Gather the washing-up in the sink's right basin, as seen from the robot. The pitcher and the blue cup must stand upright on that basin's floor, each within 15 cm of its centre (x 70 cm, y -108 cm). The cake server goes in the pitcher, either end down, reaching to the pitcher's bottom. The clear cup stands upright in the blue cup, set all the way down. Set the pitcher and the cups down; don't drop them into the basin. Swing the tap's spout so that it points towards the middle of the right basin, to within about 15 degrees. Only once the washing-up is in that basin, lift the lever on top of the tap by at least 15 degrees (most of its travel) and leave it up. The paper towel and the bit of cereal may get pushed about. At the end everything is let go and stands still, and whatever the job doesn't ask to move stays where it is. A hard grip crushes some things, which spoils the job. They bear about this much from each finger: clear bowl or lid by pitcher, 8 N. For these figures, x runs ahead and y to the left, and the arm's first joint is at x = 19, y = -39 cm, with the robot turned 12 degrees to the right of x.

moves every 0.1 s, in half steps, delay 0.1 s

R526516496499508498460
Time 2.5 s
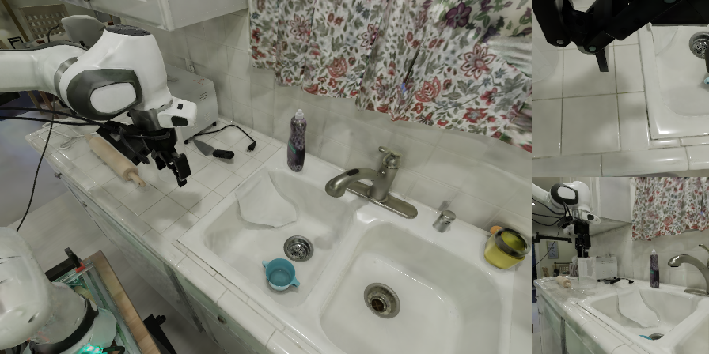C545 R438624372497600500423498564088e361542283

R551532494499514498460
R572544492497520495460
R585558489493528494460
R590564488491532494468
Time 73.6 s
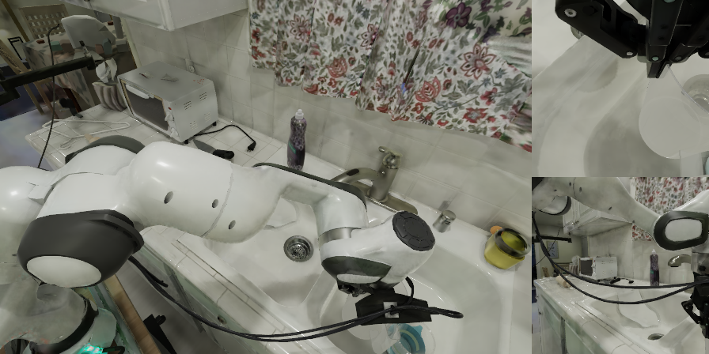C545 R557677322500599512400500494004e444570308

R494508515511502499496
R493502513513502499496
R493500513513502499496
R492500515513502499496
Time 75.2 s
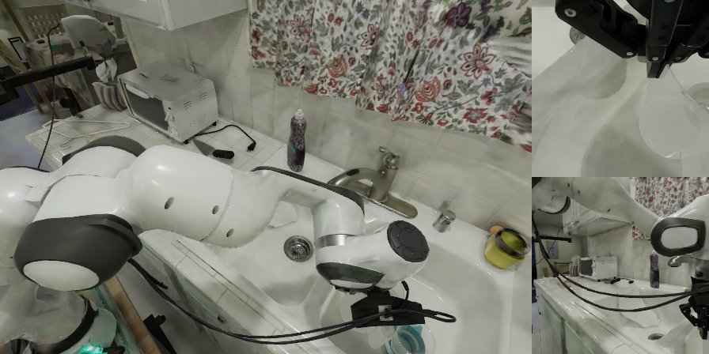C545 R556679324501598518400502494004e444570307

R501496494
R501496494
R501496494
R501496494
R503496497
R502496499
hold
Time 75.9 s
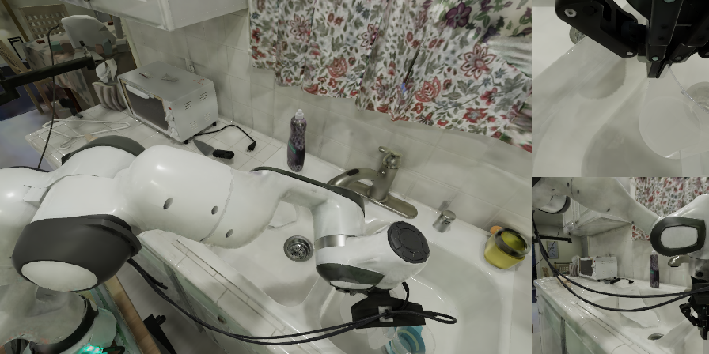C545 R556679324501598518400502495004e444570307

hold
hold
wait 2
R500500500498500501536
R500500500498500501536
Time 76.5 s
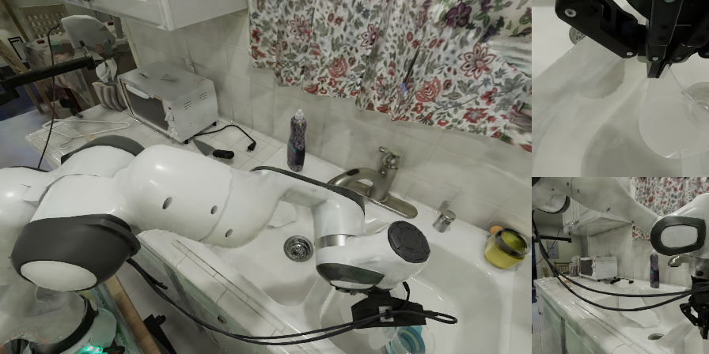C545 R556678324501598518400502495004e444569307

R500500500498500501534
R500502500498500501525
R498506500498500501516
R498506500500500502507
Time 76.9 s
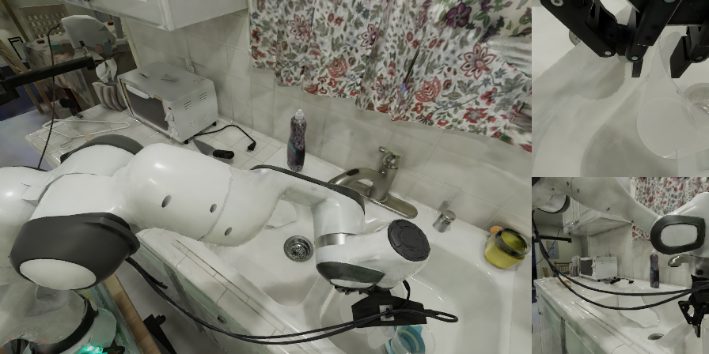C545 R557678324501598518400502494037e444569307

R500506498
R500504498
R502504499
R502504499
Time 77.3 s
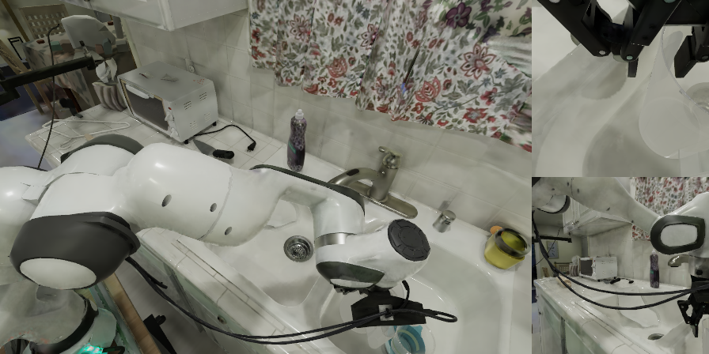C545 R556678324501598518400502494040e444569307

R502504499
R504504499
R504504499
R498464501
R493422504
R471412524500500498500
R450414541503498497500
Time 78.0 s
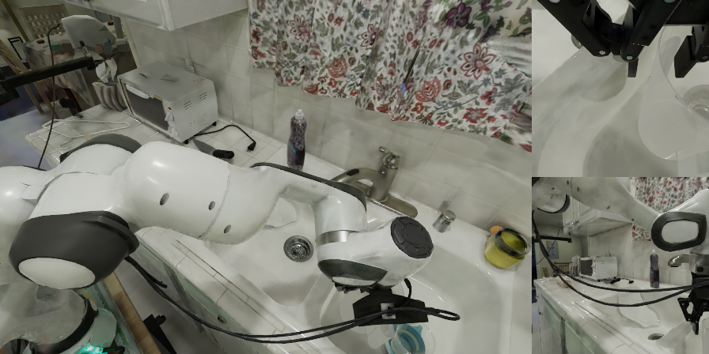C545 R556674324501598518400502494040e443568307

R433432553
R414452563502496499520
R406464567502496499520
R407470565503498497516
